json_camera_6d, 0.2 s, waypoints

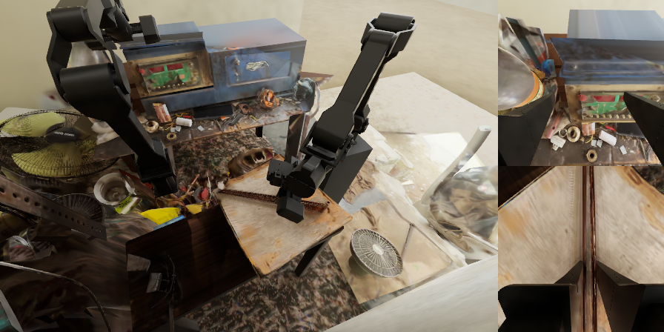R 83 93 577, -41 58 70, 21 -68 70, 12. L -360 -370 630, -23 -13 96, 95 -25 19, 86. Camera 592, -1 -65 -76
{"right": {"position": [0.083, 0.093, 0.577], "rotation": [-0.886, -0.437, -0.157, 0.215, -0.685, 0.696], "gripper": 0.012}, "left": {"position": [-0.360, -0.370, 0.630], "rotation": [-0.218, -0.959, -0.184, 0.949, -0.252, 0.191], "gripper": 0.086}}

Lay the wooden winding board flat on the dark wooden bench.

{"right": {"position": [0.088, 0.117, 0.589], "rotation": [-0.885, -0.438, -0.160, 0.215, -0.688, 0.693], "gripper": 0.000}, "left": {"position": [-0.361, -0.371, 0.630], "rotation": [-0.218, -0.958, -0.185, 0.948, -0.253, 0.191], "gripper": 0.086}}
